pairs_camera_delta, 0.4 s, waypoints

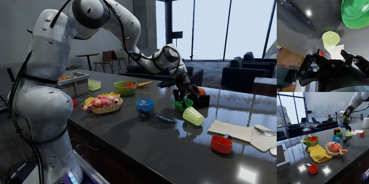R 275 71 745, 31 93 -18, 89 -22 41, 84. Camera 436, -7 -94 -34

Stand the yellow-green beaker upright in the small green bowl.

position x=+10 y=+52 z=+24 rotation rx=-1.0 ry=-0.5 rz=-1.1
